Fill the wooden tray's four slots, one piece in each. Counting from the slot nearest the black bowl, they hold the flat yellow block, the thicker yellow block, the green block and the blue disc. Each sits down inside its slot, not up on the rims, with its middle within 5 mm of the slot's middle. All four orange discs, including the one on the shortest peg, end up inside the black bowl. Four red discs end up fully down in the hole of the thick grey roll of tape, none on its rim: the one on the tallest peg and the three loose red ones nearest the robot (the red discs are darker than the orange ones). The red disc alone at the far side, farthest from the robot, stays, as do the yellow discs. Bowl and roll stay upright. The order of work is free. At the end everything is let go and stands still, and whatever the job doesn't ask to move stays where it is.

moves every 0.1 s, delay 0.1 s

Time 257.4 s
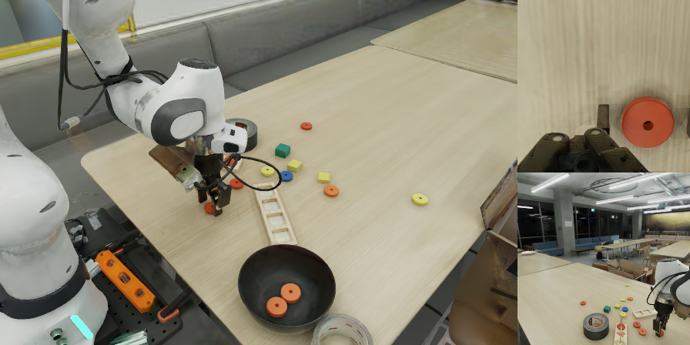C536 R476645411498600498434500575054e428490357

R503502503
R503502503
R503502503
R503502503502499498460
R501502502501499498460
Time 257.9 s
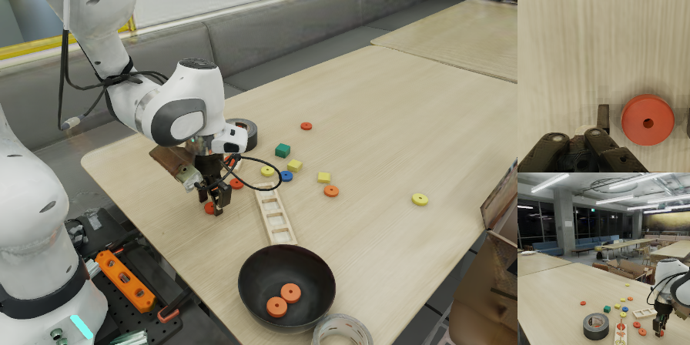C536 R476645412499600499434500575052e428490358

R500502500501499499460
R500501499500500499460
R499501498500500500464
R499501498500500500464
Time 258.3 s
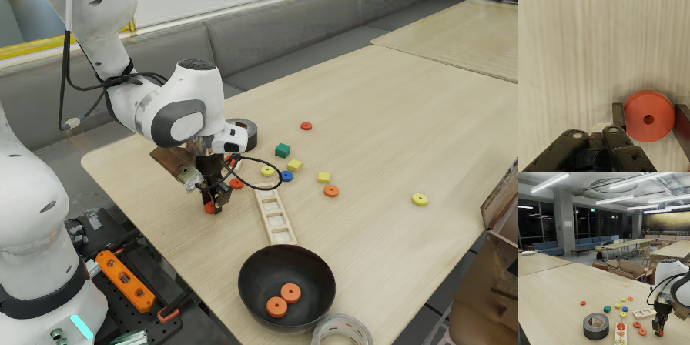C536 R477645412500600500433500575036e428490358

R499501498500500500464
R499501498
R499501498
R499501498
R499501498
R499493501
R499485504
R502466521
R505449537
R508438561
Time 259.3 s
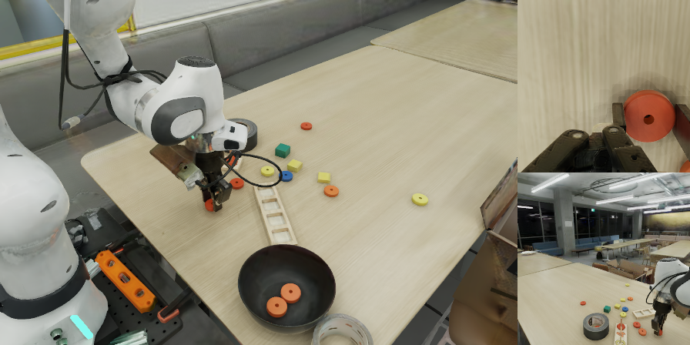C536 R477641416501600501433500574036e427490357

R510434577
R510449586
R511467590498500502490
R513486592497500503490
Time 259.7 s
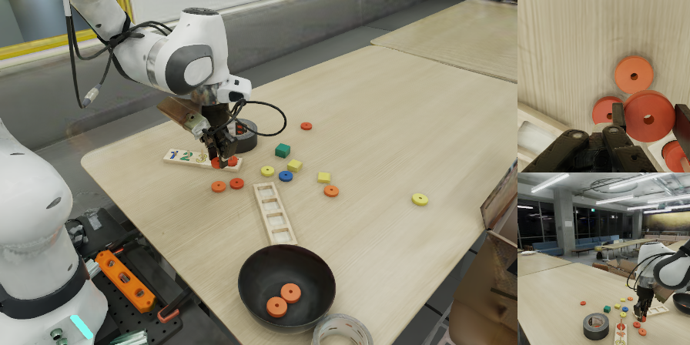C536 R480624440503600503432500574036e426491359

R515499593496500503490
R517505595496501503490
R518505595496501503490
R518511586496501503490
